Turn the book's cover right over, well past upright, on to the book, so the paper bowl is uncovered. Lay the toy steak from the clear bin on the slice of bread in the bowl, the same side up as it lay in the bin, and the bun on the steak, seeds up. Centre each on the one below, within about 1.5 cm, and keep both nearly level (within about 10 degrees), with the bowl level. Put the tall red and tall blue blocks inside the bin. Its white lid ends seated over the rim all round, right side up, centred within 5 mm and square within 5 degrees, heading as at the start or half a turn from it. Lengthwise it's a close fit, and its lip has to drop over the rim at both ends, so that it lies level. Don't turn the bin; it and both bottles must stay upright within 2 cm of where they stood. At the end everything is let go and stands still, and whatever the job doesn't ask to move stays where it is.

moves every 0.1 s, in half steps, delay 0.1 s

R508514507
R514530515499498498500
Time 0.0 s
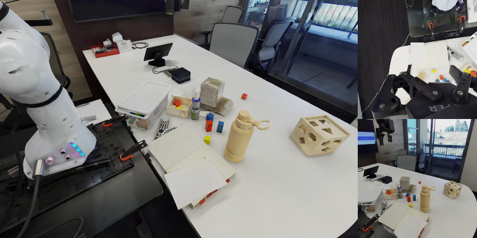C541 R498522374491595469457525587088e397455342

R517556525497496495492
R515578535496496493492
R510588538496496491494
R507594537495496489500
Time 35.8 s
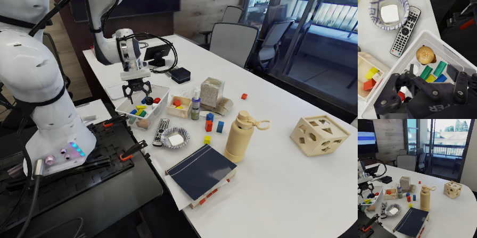C541 R448635433512596475404504471078e437473388

R513498491506488499500
R512498492506490499500
R511498490504490500500
R513498489504490500500
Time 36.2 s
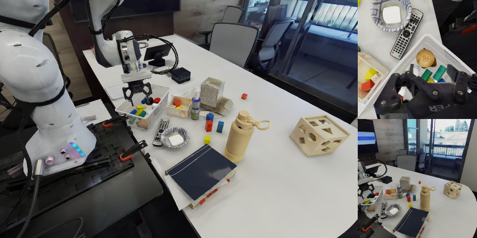C541 R449636431513596475405504468078e437473388

R512496496506492499500
R510494502506494499500
R507494505508494498500
R506492508508494498500
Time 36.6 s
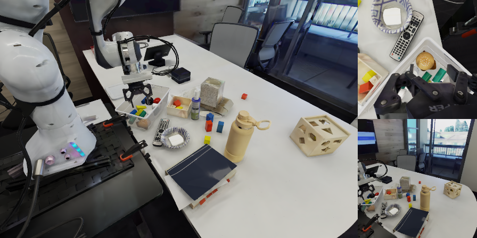C541 R450636429513596474406503466078e438473388

R506492508506496499500
R508492507506496499500
R507494505505498497500
R504496504
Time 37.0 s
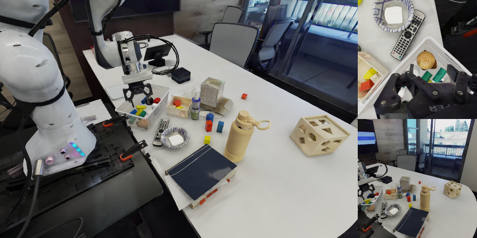C541 R450636429513596476407504464078e438472387

hold
hold
hold
hold
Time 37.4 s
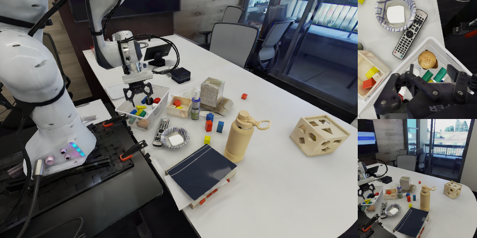C541 R451635430514596478407505463078e437472387

hold
hold
hold
R500514509
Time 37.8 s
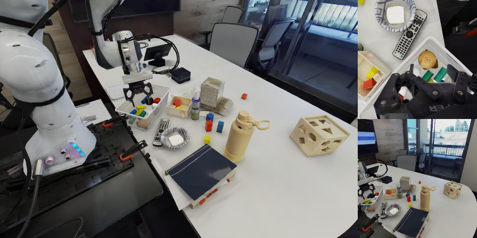C541 R451635430515596478407506464078e437472387

R503528514
R500558518
R499586521499498503500
R498584519
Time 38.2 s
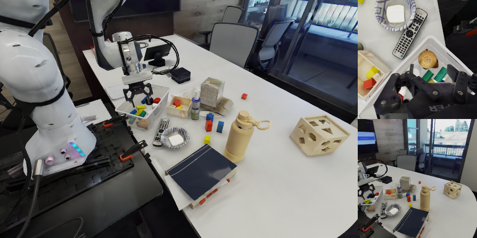C541 R451637430515596478407507464078e438473388

R498598514
R502604513
R506586513
R505584511
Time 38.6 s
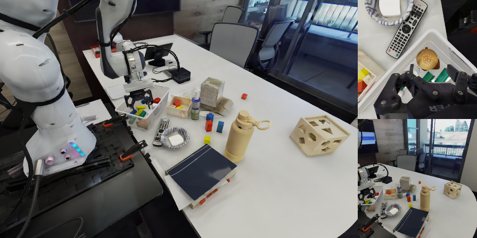C541 R449648430514597478407505463078e443481395

R508578512
R509574509
R509570509
R509562509
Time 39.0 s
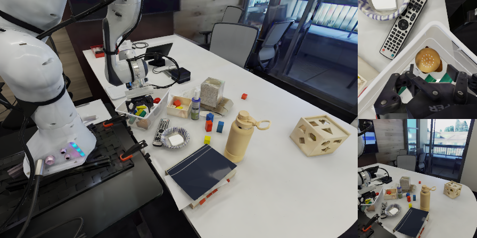C541 R449656430513597478407504463078e445488400

R509556509
R511548508
R511542508
R508538503
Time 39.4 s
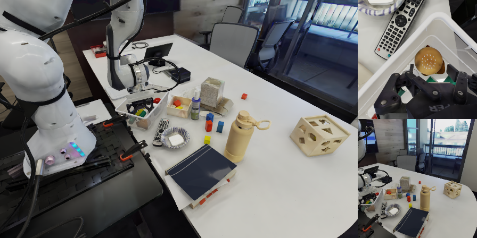C541 R449661430513597478407504464078e446492404

R506536499
R504536496
R505530497
R507526501
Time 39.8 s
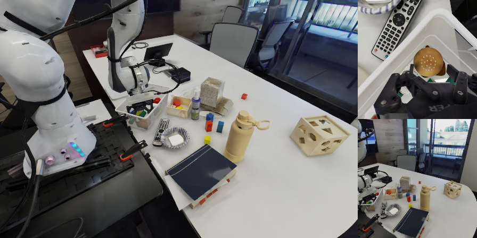C541 R449664430513597478407504464078e446494405

R508522503
R511520504
R511520504
R508518503
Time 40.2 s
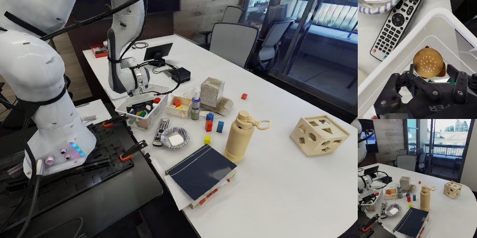C541 R449665429513597478407504464078e446495406

R504514503
R503508501
R503504501
hold
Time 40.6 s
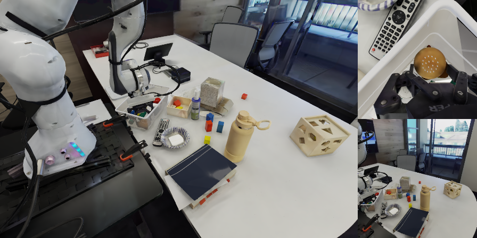C541 R449667430514596478407505463078e445497407

R502496499
R502496499
R502496499
R502496499
R502496499
R502496499
R502496499
R502496499
R502496499
R502496499
R502496499
R502496499
R502496499
R501496497
R501498497
R500498496
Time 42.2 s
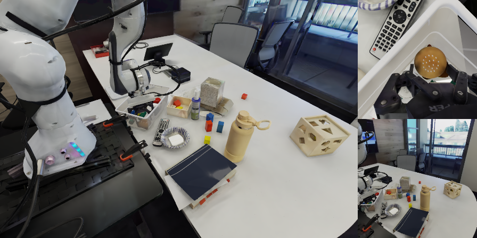C541 R450667430514596478407505463078e445497408

R498498496
R498498496
R498498496500500500460
R498498496500500500460
R498500496500498500460
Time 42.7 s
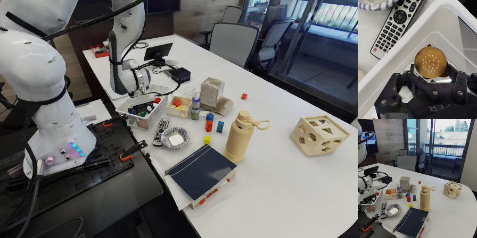C541 R450667430514596478407505463074e445497407

R496500497500498500460
R496500497500498500460
R497500499500500500460
hold
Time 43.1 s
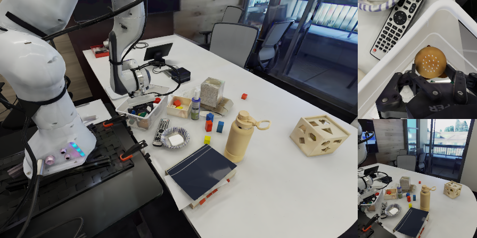C541 R450667430514596478407505463071e445496407

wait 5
R493476499
R487452497
R487412500
R488380504
R496356502
R504344498
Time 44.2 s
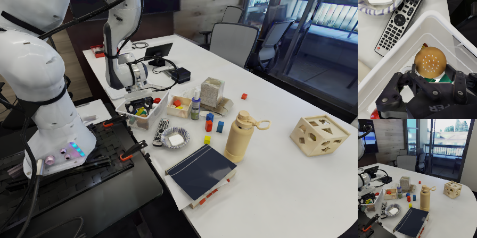C541 R447657431514597480407505464071e443489402

R519362475495504498490
R531384455495510498490
R543424429494516501490
R547454416495520503490
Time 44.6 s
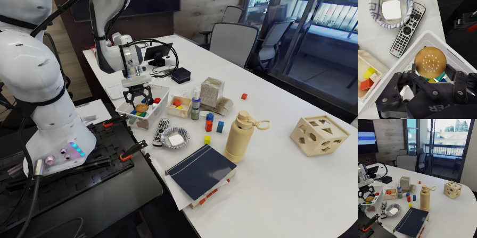C541 R450638430514597479406507468071e439474389

R549476411495520503490
R547488411497522504490
R547492416499522503490
R547494420502522504490
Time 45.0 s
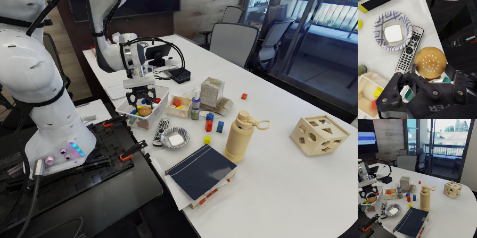C541 R457635416512596475402507479071e439470381

R536494446502514504490
R538494445504514503490
R541494444503516501490
R549494433503518501490
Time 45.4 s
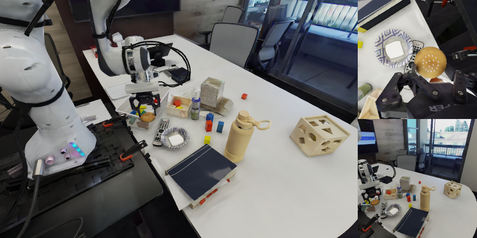C541 R463635405508596473401506490071e440468377

R543494447503514501490
R544494445504514500490
R547496441504514500490
R552496429504516500490
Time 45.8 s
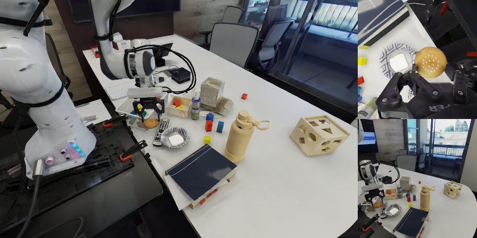C541 R468635395505596472400506501071e442467372

R544496445503512501490
R547496443503514501490
R551498441503514501490
R557498431503518501490
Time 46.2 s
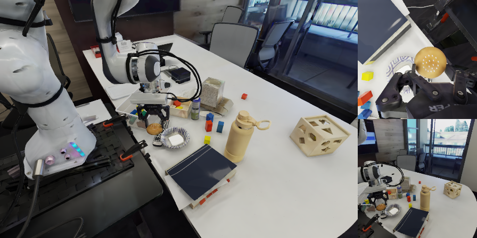C541 R473635385503596472401506511071e444467368

R547498447503512501490
R548518454504516500490
R550536457504520500490
R547542465503518501490
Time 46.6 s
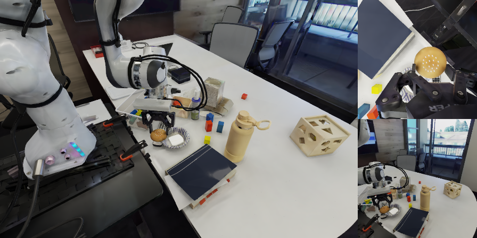C541 R479635375500596473402506521071e447468365

R542570477501520502490
R538592490501522502490
R530608498501522502490
R528622502500520500490
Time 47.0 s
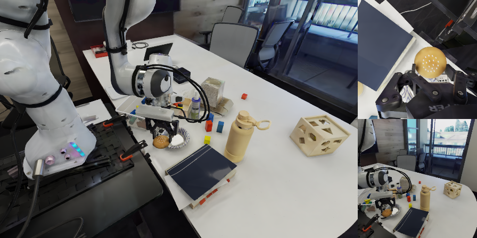C541 R482641371497597474405505532071e453472365

R524624504498516501490
R523616506497512499490
R524590508497508499490
R524578508
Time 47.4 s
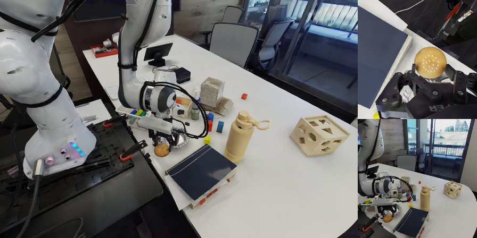C541 R482652370493597475409504541071e463482371

R525568505
R524562504
R521558503
R520554504
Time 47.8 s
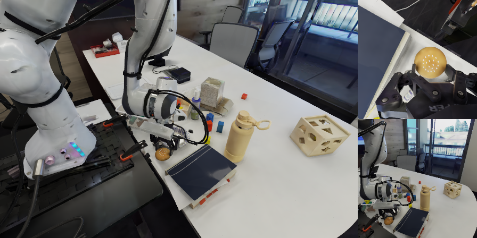C541 R482660371493597475410504543071e467490375

R520544504
R517540503
R513538500
R511538499
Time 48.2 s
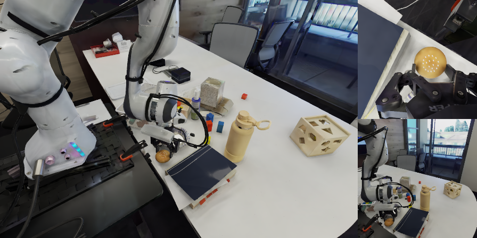C541 R482665371492597475410504543071e469495378

R508538498
R511534499
R513528500
R517524503
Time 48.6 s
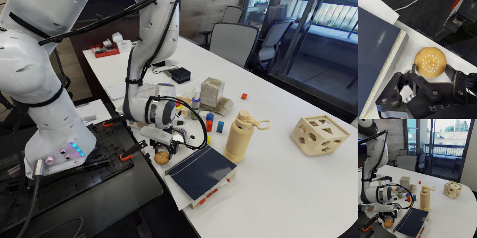C541 R481667370492597475410504543071e469497381

R519522502
R519520502499496498514
R519520502499496498509
R514518502499498498509
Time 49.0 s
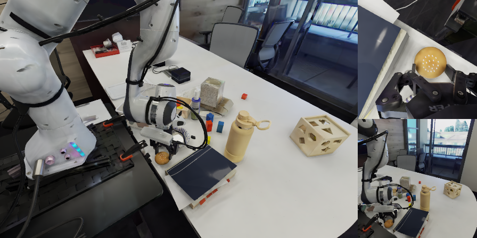C541 R481668370493597475410504543074e470498381

R510516502
R504510500
R500504500
hold
